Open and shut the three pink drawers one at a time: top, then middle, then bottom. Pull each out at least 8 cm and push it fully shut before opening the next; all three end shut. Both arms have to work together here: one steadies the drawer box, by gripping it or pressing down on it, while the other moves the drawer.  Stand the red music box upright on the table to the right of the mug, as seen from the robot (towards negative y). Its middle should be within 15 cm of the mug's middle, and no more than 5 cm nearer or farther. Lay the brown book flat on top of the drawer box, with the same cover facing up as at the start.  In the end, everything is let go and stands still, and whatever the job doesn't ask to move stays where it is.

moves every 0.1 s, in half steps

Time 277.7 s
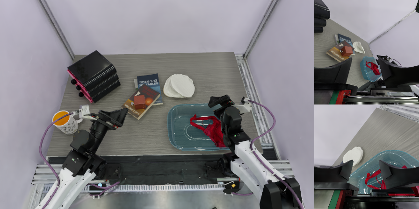C559 R572702374518527595571563469089 L458673348539490592557425468089

R475484507501492496460 L488502508503498509466
R450468513501486491460 L479504518505496520466
R428452519502480489460 L469508526507496527476
R443446520507486489460 L483506517507502525500
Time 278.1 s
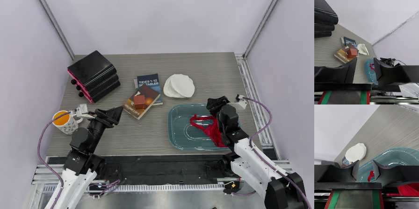C559 R564700375509528596575562475039 L453675352532493594564429473056

R450444522511490488460 L489498512510508528500
R452446519512490485475 L491490510512510530500
R435436525514486485500 L484488514516508533500
R449436524515488488500 L485480512516506526500
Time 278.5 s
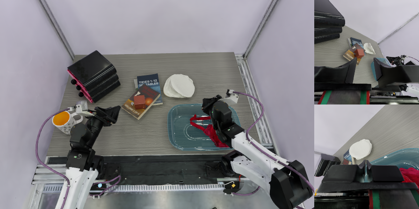C559 R554697377501528596580557482004 L449680355532499595573437475056

R448430527520490491500 L489470510521510529500
R443432526520490491500 L488466513523512530500
R425428528521486488500 L477466519525510536500
R439432526521488493500 L482462515523508530500
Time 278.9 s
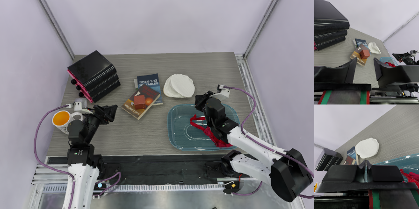C559 R544693379494525597585553492004 L444682358532502595581447475056

R442430527521490493500 L488460513524512532500
R440430527521490493500 L486454513526514533500
R421428530522486490500 L475454519528512537500
R436436524521488495500 L476454517526508531500
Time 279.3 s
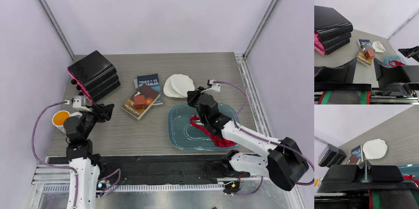C559 R532688382485521597588548503004 L438684362533505594587458472056

R438438524521490495500 L482456515526512533500
R435438525521488495500 L480454515528512537500
R417432529523484492500 L469454521527510541500
R432436524520488495500 L475456519525508534500
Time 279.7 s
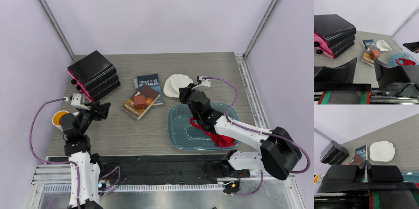C559 R523685385480518596589544511004 L434684364534506594590469469056

R431438522520486495500 L477458519525510536500
R425440522520486495500 L472460518526512538500
R409438525521482495500 L462460524525510542500
R424448520520484495500 L471460519523510536500
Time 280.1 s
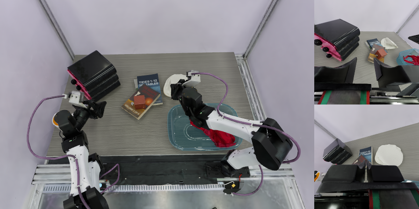C559 R512682388474515595590540519004 L429685367535507593593481467056

R426448518520482495500 L473460520524512538500
R422446519522482497500 L471462521525512540500
R404440523522478497500 L462462524526510544500
R419446518520482497500 L469460521524510538500
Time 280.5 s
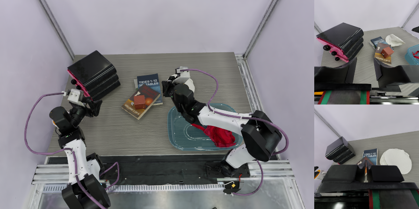C559 R501679391466512593590535528004 L423685370536509593593495464056

R421450517520482497500 L469464521524510538500
R420448519522482497500 L467468522522510539500
R405448525524480496500 L458464525525510542500
R420454519520482497500 L467462522523510536500
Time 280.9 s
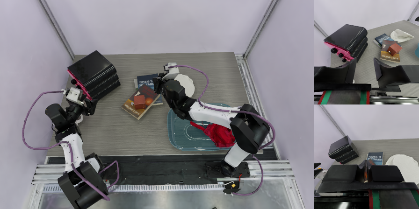C559 R490677394460508591588529536004 L417687373537511592592508462056

R419456518520480497500 L466466523521510537500
R418454520521480499500 L466468523522510539500
R404450527523478498500 L456468526523510543500
R419456518521482499500 L465470521521508535500
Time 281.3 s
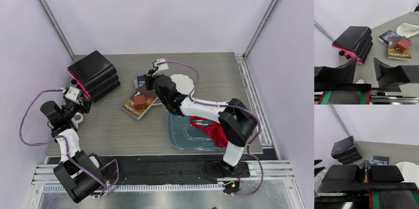C559 R479676399453505588586524545004 L412687376537512592590521461056

R419462518521482499500 L466472523520510538500
R420462519521482499500 L466470525520510540500
R404456529523480500500 L456472530521510541500
R422460521522482501500 L466476523518508534500
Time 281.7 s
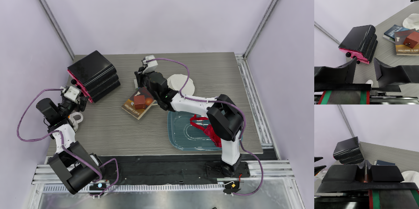C559 R468676403446502584583519552004 L406688379538513592585535460056

R422466521522482501500 L466478523516510535500
R421468521522482501500 L464476525518510538500
R407464532524482502500 L457476530518510540500
R425468522522484503500 L466482523513508531500
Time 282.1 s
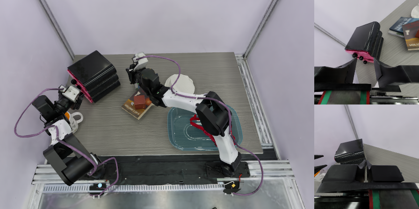C559 R457676408441498580579515559004 L400688383538515591578549460056

R427474521524484502500 L469490519513508531500
R426474524527482505500 L467488522514510533500
R411464535531480510500 L461490528513510536500
R430468524527484510500 L468488524511508530500
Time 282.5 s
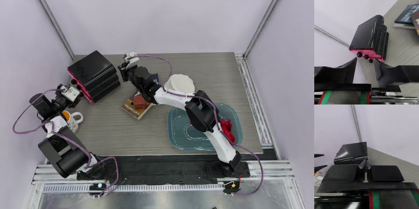C559 R446677414435492575575511566004 L394689386537517591569560461056

R433472526527484510500 L468492524511508532500
R434470529529484511500 L466498525510508535500
R425458539535482515500 L457502530508506535500
R432468535534484513500 L451514536506506540500
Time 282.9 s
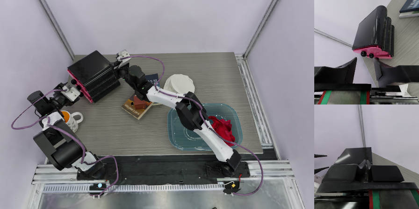C559 R434677419430481569569507572004 L389691390537519591558571461056

R443482526529486511500 L451518534506504540500
R458484519526488508500 L452520534504504541500
R476480510518492504500 L467512520504502528500
R491482505513494500500 L472506516505502526500
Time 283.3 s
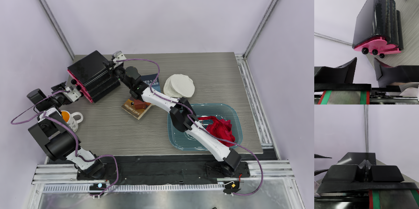C559 R427678421427471562564503576004 L384696394535524590546580460056

R501484504508498497500 L477504514508504523500
R504478505506500500500 L476506517509504520500
R506478506507500502500 L476506517508504518500
R506482506 L476496517510504518500
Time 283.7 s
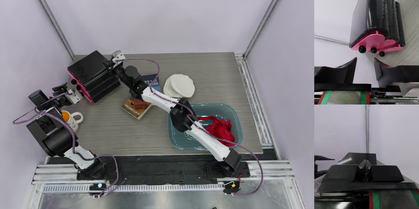C559 R427676421426471561563501577004 L382700395536527590540582460056

R506492506 L476488517513504519500
R506496506 L476486517513504519500
R504496505 L478486516512504517500
R501496502 L482484515512504515500
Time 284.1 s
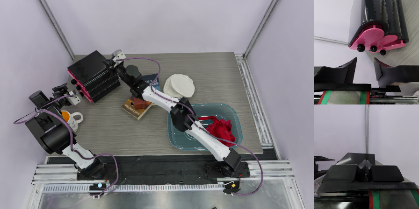C559 R427676422426470561564500577004 L380702397535527590535585461056

R499496498 L486478513510502511500
R499498496 L489476510510502509500
R499498496 L489474510509502507500
L490476508508502506500
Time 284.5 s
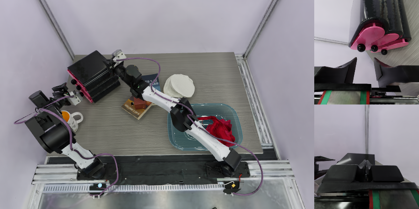C559 R427675422427470561564500577004 L379702397535526590533586462056

L490478508506502506500
L492480507506502504500
L497488503
hold
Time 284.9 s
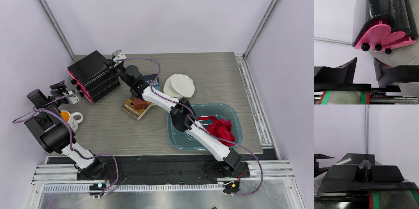C559 R427676422427470561564500577004 L378699398534525591531588464056

L504502499
R499496498 L504502499
R499492498 L504502499
R499490498
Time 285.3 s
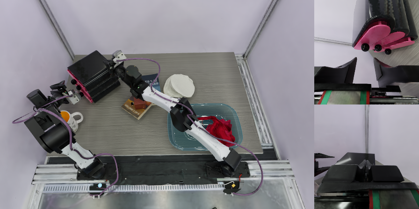C559 R427676422426470561564500577004 L378699398535524590531588464056

R501490497
R502492499
R502492499
R502490499
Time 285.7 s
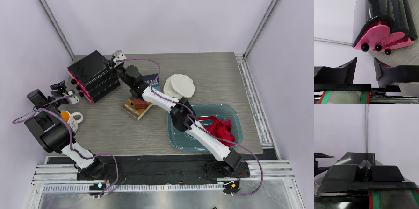C559 R427677422426470561564500577004 L378699398535524590531588464056

R500490500
R502490499
R502490499
R502490499
R500490500
R500490500
R500490500
R502490499
R502492499
R500494500
R500494500
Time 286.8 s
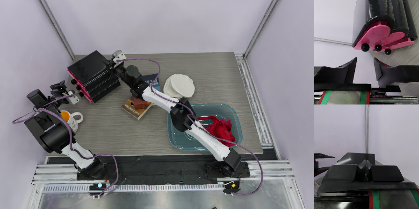C559 R427676422427470561564500577004 L378699398535524590531588464056

R496518501493500492496 L514502516
R492548507485500482500 L526504531500498500500
R490578508477500472500 L540502543
R492592507474500469500 L549500549
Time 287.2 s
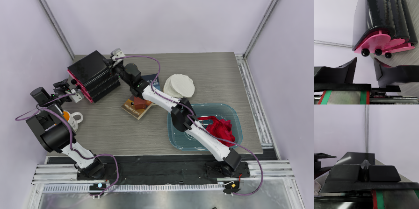C559 R427676422425475562564500577000 L383699402537524590530588464056

R493616505471500466500 L530502532500492500500
R495628504470500464500 L508506516499490498500
R499620503474500469500 L493510505497490499500
R498596501481500475500 L490510501497492499500
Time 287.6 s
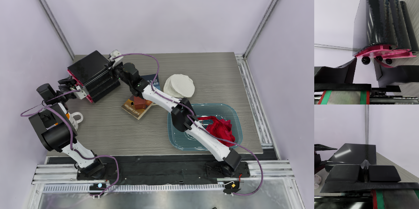C559 R427686423423490563564500577000 L387698405537524590530588464056

R500586500483500481500 L492508501500492500500
R499580498485500480500 L492508501500494500500
R502586499483500481500 L494508502
R501590497481500477500 L496506501
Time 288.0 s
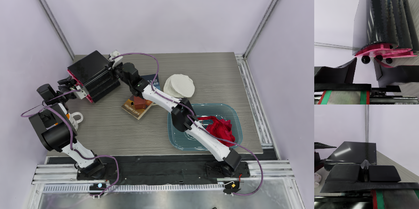C559 R427687423423492563564500577000 L386699405535524591531588465056

R502596499481500477500 L498506501
R501602497478500474500 L500504500
R503608497478500474500
R501610497478500474500
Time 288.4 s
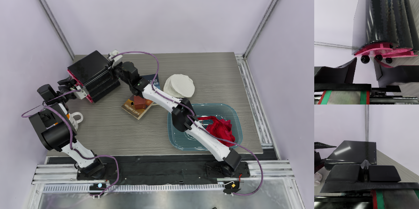C559 R427687422423495564564500577000 L385699405534524591531588465056

R501608497481500477500
R502608499481500477500
R502608499482500479500
R502608499482500479500
R499608498482500479500
R499606498482500479500
R500606500482500479500
R502604499485500480500
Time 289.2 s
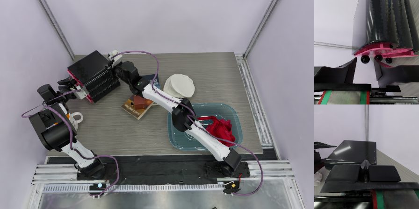C559 R427687422423496564564500577000 L385699405534524591531588465056

R502598499485500482500
R500600500485500482500
R502598499482500479500
R501598497482500479500
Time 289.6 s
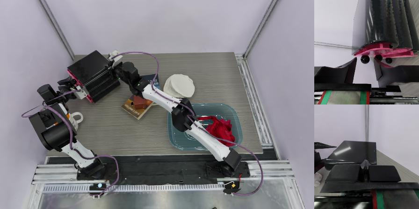C559 R427687422423495563564500577000 L385699405534524591531588465056

R501598497482500479500
R501596497485500480500
R502596499484500478500
R502598499482500479500
R502596499483500481500 L500502500500500500500
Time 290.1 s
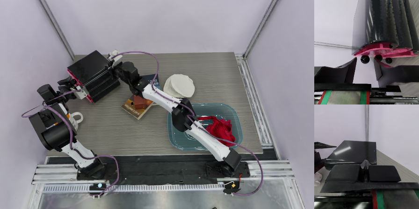C559 R427687422423495564564500577000 L385699405534524591531588465056

R502596499483500481500 L500502500500500500465
R502596499485500480500 L500502500500500500465
R501596497485500480500 L500500500500500500474
R501596497485500480500 L501504497497498497491
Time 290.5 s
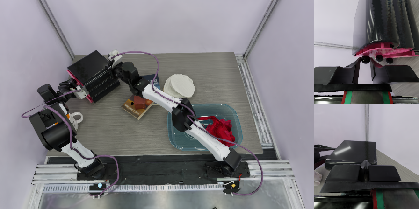C559 R427687422423495564564500577000 L385699405534524591530589466030

R501596497483500481500 L501504497497500497491
R502596499483500481500 L501504497497500499491
R502596499483500481500 L479506478496494499490
R502596499484500478500 L460506459494490502490
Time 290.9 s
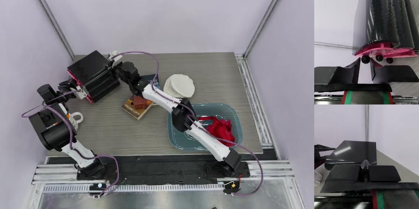C559 R427687422423495564564500577000 L385699405534524591530589466030

R501596497484500478500 L463506460494490502490
R501596497485500480500 L453506451492486503490
R502596499483500481500 L456506452493486505490
R502598499483500481500 L453506451491484505490
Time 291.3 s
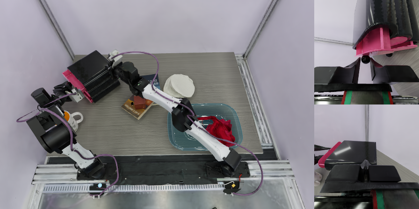C559 R427687422423495564564500577000 L379699399531525592531589466030

R502596499483500481500 L463506460493486505490
R501596497485500480500 L469506466492488503490
R501596497484500478500 L472506469492490503490
R501596497482500479500 L472506469492490503490
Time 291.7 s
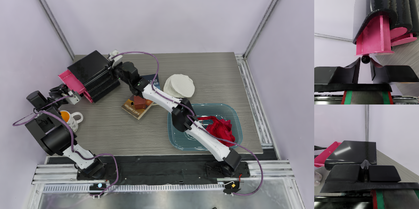C559 R427687422423495564564500577000 L375699396527526593531589466030

R502596499482500479500 L472506469492490503490
R504596499482500479500 L476506473492490503490
R502596499485500480500 L478506474492490503490
R501596497485500480500 L478506474492490503490
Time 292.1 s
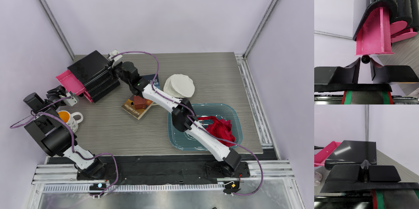C559 R427687422423496564564500577000 L373699393525527593531589466030

R501596497485500480500 L478506474492490503490
R501596497483500481500 L482506479492492503490
R502596499483500481500 L488506483494492502490
R504596499483500481500 L491506486494494502490
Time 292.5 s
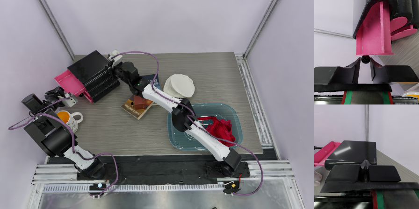C559 R427687422423495564564500577000 L371699392524527593531589466030

R502596499485500480500 L491506486494494502490
R501596497485500480500 L492506488494494502490
R501596497482500479500 L492506488494494502490
R503598497482500479500 L494506489494494500490
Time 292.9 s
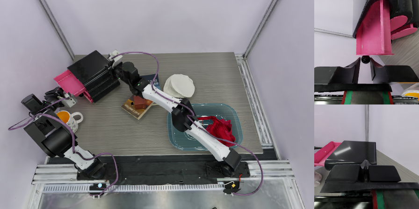C559 R427687422423495564564500577000 L371699391523528593531589466030

R504596499482500479500 L495506491496496499490
R504596499482500479500 L498506494
R503596497482500479500 L501506497
R501596497482500479500 L504506499
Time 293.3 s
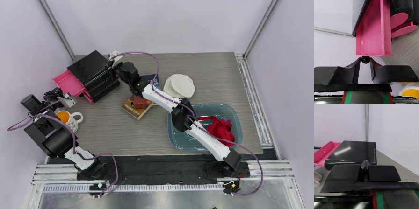C559 R427687422423494564564500577000 L370699390521529593531589465030

R501596497482500479500 L504506499
R503596497482500479500 L504506499
R503596497482500479500 L504506499
R503596497482500479500 L504506499
R503596497482500479500 L504506499
R503596497481500477500 L504506499
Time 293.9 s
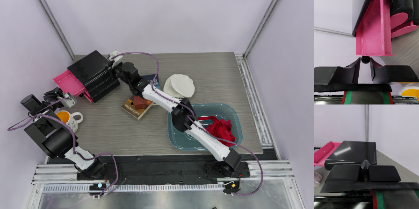C559 R427687422423494564564500577000 L370699390521529593531589465030

R503598497481500477500 L504506499
R504598499481500477500 L504506499
R504596499481500477500 L524504519501504497490
R503596497481500477500 L546504541502508495490
R503596497481500477500 L563504559504512492490
R503596497482500479500 L576502573506516492490
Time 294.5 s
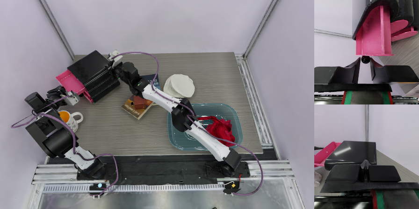C559 R427687422423494564564500577000 L374699394522529593530589465030

R503596497482500479500 L582502577507520489490
R503596497482500479500 L583502579509522488490
R503596497481500477500 L570500567507518489490
R504596499481500477500 L557502554505516490490
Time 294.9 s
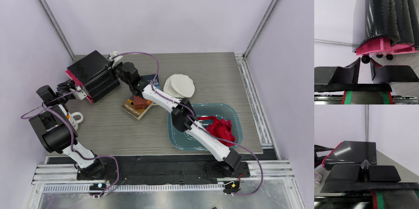C559 R427687422423494564564500577000 L384699404529526592530589466030

R503596497481500477500 L536502536501510491490
R503596497481500477500 L524502526501508491490
R503596497481500477500 L519502519501508491526
R504596499481500477500 L517502517501508491526
